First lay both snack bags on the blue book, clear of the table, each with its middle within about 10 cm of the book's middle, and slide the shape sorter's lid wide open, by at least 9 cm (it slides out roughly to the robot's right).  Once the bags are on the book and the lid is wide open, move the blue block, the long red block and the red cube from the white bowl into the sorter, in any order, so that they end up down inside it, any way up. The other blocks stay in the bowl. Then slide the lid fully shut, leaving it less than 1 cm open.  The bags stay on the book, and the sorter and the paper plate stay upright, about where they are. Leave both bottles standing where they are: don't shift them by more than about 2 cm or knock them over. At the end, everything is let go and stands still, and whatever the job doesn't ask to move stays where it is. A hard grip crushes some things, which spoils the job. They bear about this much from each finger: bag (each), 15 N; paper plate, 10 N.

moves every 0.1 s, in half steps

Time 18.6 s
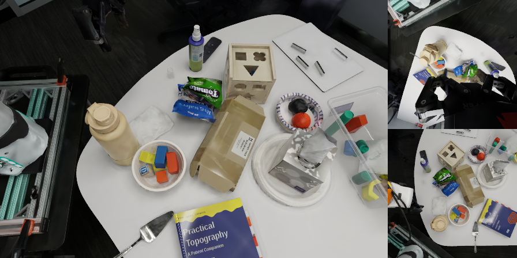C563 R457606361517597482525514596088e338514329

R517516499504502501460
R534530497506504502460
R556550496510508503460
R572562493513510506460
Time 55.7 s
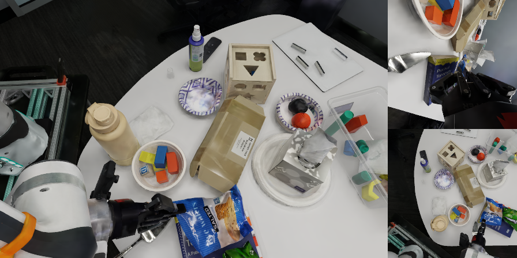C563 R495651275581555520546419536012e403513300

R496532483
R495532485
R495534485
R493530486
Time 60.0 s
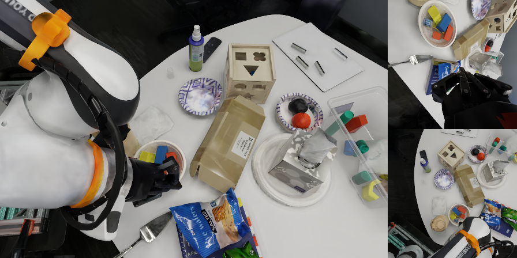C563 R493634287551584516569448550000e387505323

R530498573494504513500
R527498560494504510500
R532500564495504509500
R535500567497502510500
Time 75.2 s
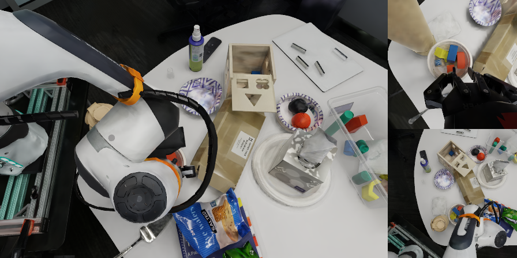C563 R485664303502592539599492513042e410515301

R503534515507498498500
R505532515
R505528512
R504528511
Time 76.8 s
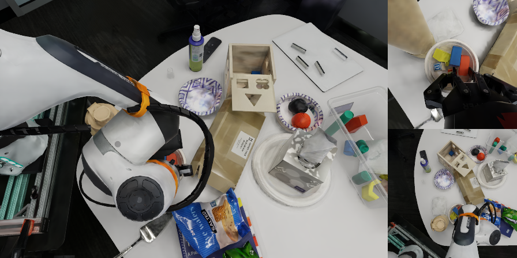C563 R484671306502591542599491514042e414519297

R506500500
hold
hold
hold
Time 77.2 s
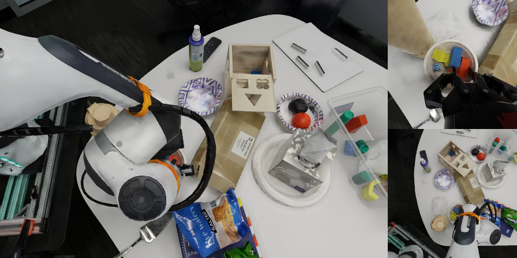C563 R485671306503591542599491514042e414519297

hold
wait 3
R501500498500500500477
R506498500500500500477
R504498501500500500472
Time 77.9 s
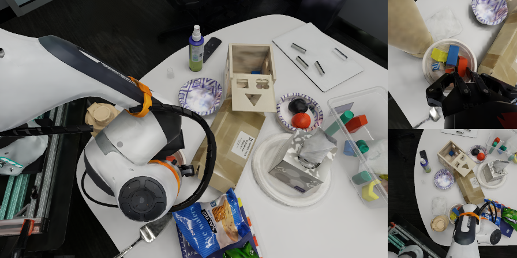C563 R485671306503591541599491514030e414519297

R503500503502500501481
R500500503502500501483
R500500503502500501483
R500500503502500501483
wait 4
R499482502
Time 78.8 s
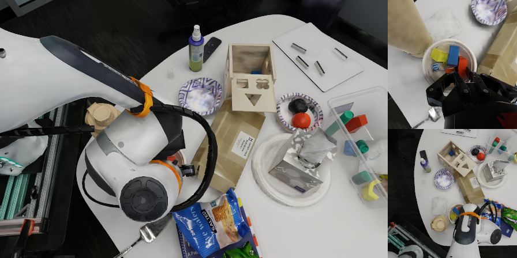C563 R486671306503591542599491514029e414519297

R496466502
R494440500
R493416499
R490394497
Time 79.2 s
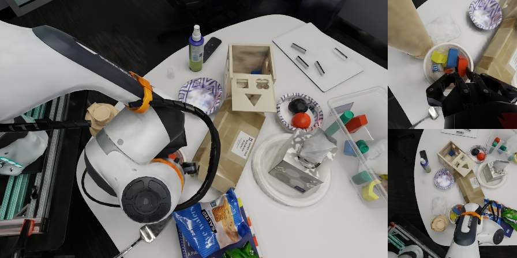C563 R486666307502590544598491515029e412517300

R488380495
R485394495
R483412496494504500490
R480444496496504502490
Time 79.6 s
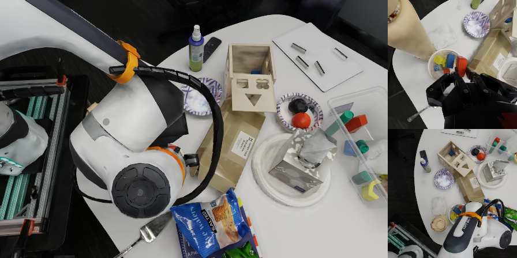C563 R488653307502590543598490515029e405512307

R477470499496504502490
R477488499497504503490
R477494499
R480494499
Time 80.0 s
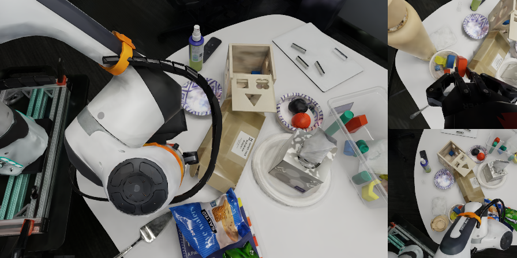C563 R487650307502590543598490515029e403511309

R481494497
R484494497
R487492500
R493494502
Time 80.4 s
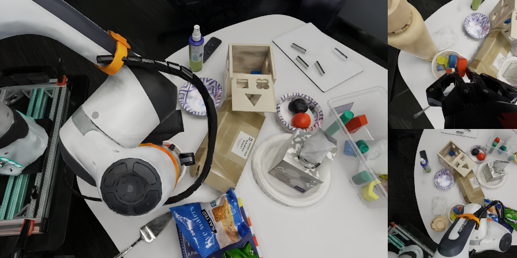C563 R485650306502591542599491514029e402510310

R497496503
hold
hold
hold
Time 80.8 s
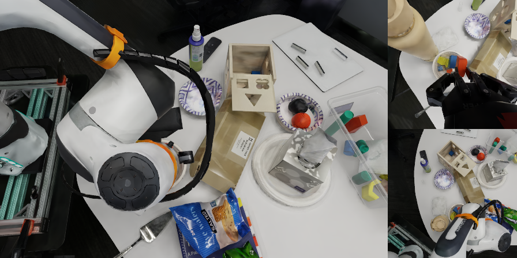C563 R485649307502591542599491514029e401509311

R503502497
R503502497
hold
hold
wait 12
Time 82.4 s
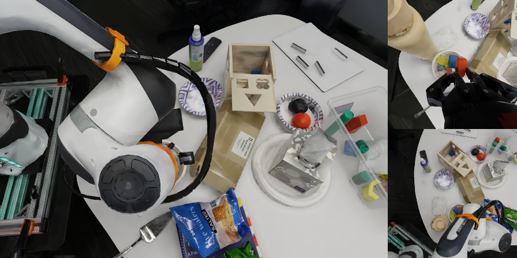C563 R485649306502591542599491514028e401510311

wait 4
R508484512497496500490
R516466524496494499490
R535440548490490499490
R548418570486486498490
R553416580482488500490
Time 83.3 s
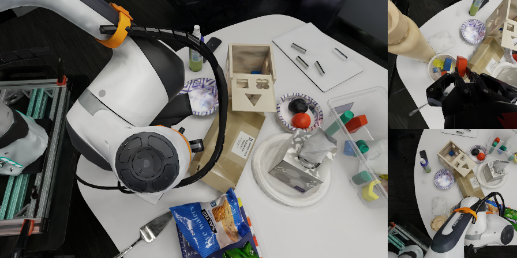C563 R491643312501591541597490520028e401509313

R549424581480490499490
R544438575480490501490
R526460549485494503490
R530470547486496501490
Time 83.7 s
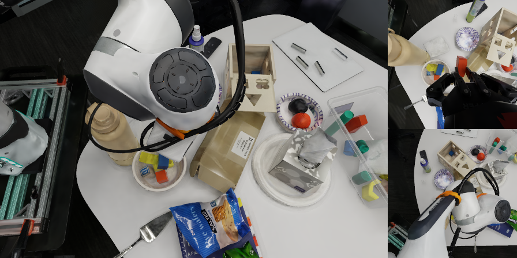C563 R498634323500594535596490527028e399508318

R535476551486496501490
R545474565486494501490
R538482557489496501490
R544486562489494501490
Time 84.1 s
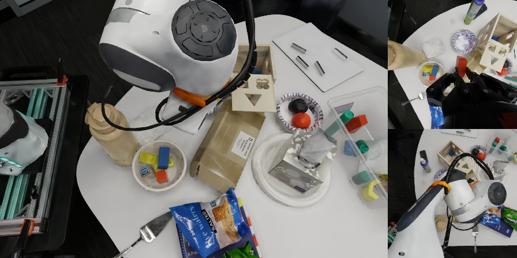C563 R504630331500596529594491532028e401508320

R549492563489494501490
R556492572489492501490
R547496562492496501490
R550498564492496501490
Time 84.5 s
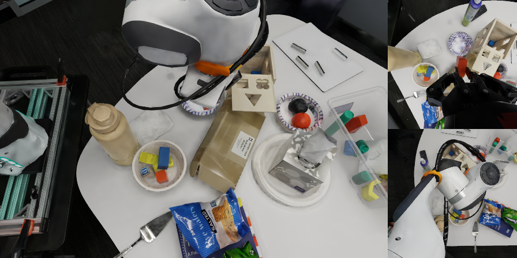C563 R510629340499597524592492537028e405510319

R553498567490494499490
R561498576490492499490
R549498566492496501490
R551498570492496501490
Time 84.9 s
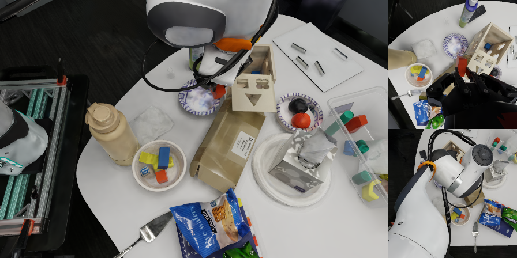C563 R517628349499598519590493542028e411513318

R555498571492494501490
R563496580490492499490
R552498566493496499490
R553498570492496501490
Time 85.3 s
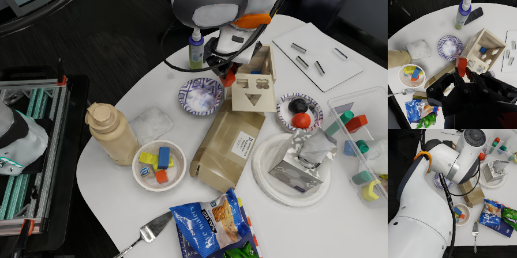C563 R524628358498599515588494547028e419517318

R556500570490496499490
R565498577489494498490
R555498565491496498490
R556498570491496498490
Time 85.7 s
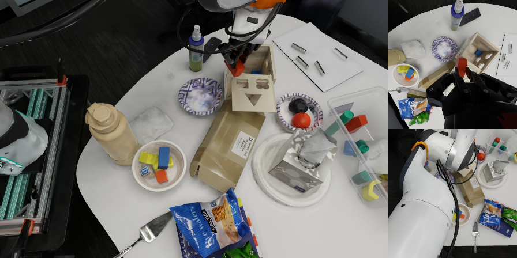C563 R531628367498599511586496551028e426522321

R559498572489494498490
R567496579489492498490
R555496568491496498490
R556508570491496498490
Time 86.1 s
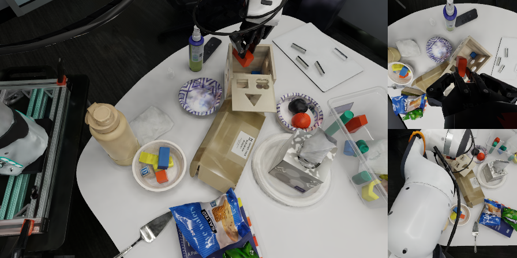C563 R537628376498600506583498556028e433528325

R559520569490496497490
R559524569490496497490
R552548566493496496490
R544566556494498498490
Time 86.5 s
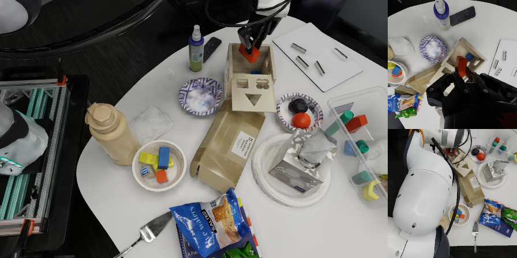C563 R543634383498600501581501559028e440536330

R534556540
R526562528
R521564521
R518570518500504494490
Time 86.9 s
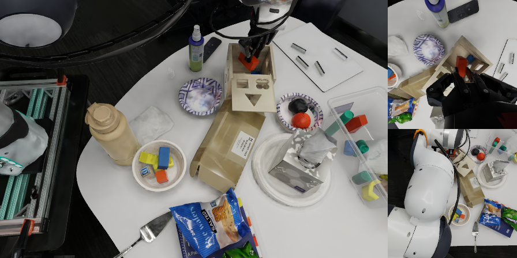C563 R545645385496600500580503560028e445544332

R517574520499504492490
R516554522499502492490
R513546525499502492490
R512536523501502493490
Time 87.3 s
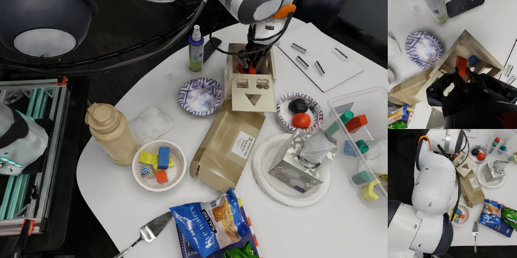C563 R545656385496600500580503560028e447548333

R512532523501504493490
R513528522499504492490
R513520522499504492490
R513516522499502492490
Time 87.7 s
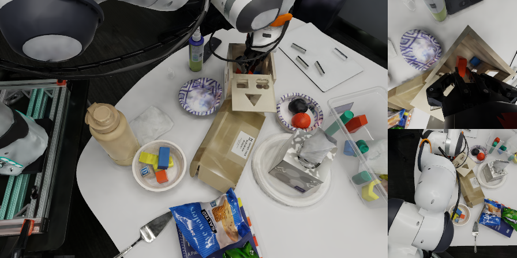C563 R545661385496600500580503559028e448550333

R513512522501502493490
R513510522501502493490
R513510522499502492490
R514512520499502492490
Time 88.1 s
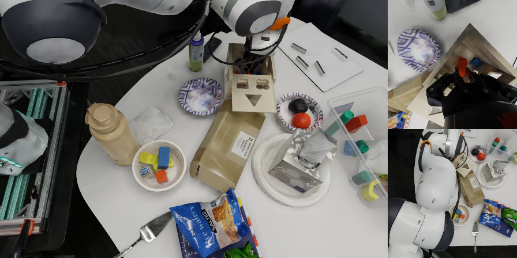C563 R545664385496600500580503559028e449552333

R514510520499502492490
R514504520499502492490
R516500519501504493490
R514496517501504493514
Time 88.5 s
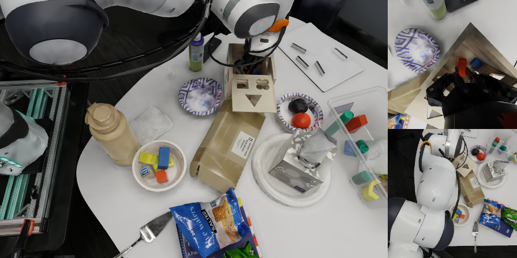C563 R545665385496600500580503560028e449553334

R514494517501504493508
R514494517501502493508
R511496515500502494500
R505498512
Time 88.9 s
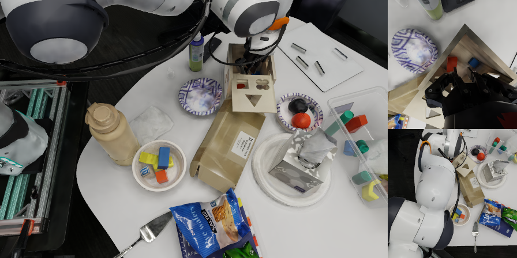C563 R546665387499600500581501559036e449553334

R503500508
R502500504
hold
hold
hold
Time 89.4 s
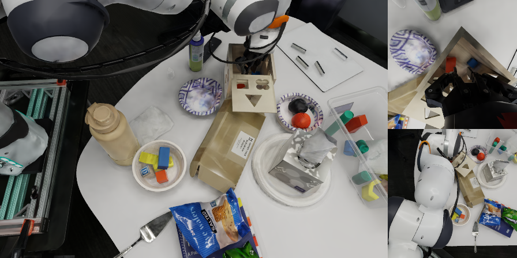C563 R547664388500600500581500558036e449553335

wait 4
R500478500
R500456500
R497422500
R490394499
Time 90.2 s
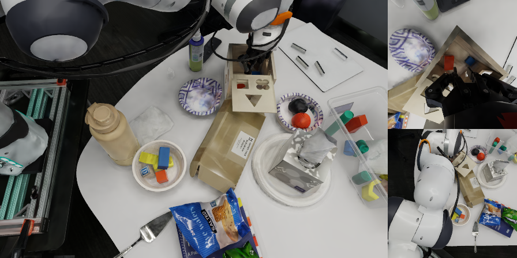C563 R549662388501600500581499558036e449552335

R480364496
R471346491500500506500
R451376465506504508512
R433414443511508512512
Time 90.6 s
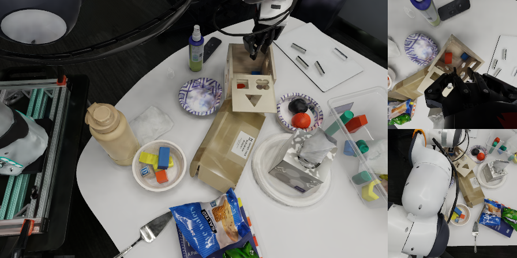C563 R549641387503600501583497556043e444543334

R416452420512510513509
R423480433511506512500
R420492434511506509500
R415498440513506509500
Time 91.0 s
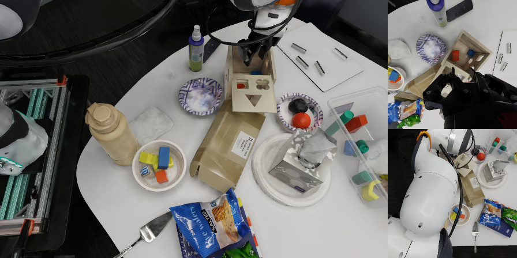C563 R543638376498600506587498550048e439535327

R407500433515508507500
R421496445510506506500
R417498440510508506500
R416500438513508506500
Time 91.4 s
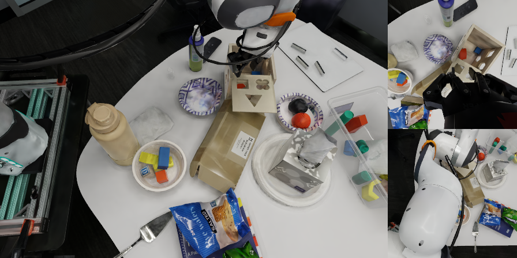C563 R536639368496599512590498544048e434529321

R408504432515510507500
R422500443512506505500
R422500441510508503500
R419502441512510505500
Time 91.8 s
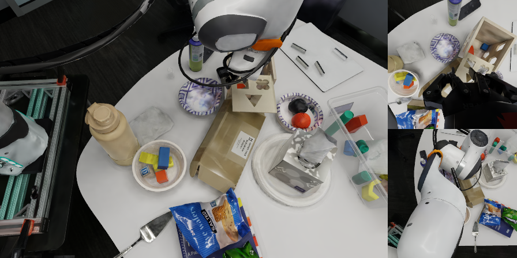C563 R529641358494598518592498539048e429525317

R411504434513512506500
R424502448510508503500
R425502443510508503500
R421502442513510503500
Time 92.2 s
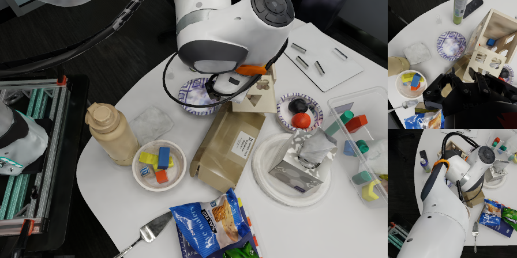C563 R522643350493597524595499532048e424521314

R414506434515512505500
R427502447510508503500
R425504443509508502500
R424504445510510503500
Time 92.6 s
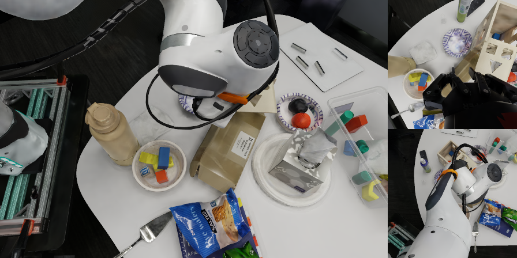C563 R515645340493595530596499526048e419518311

R416506438513512503500
R430504450509508502500
R429504444509510502500
R426506445510512503500
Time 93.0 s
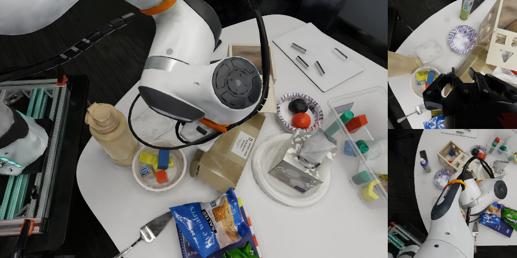C563 R508647332493593536598500520048e415516309

R420508436513514503500
R431504448510510503500
R429506444510510503500
R425508443512510505500
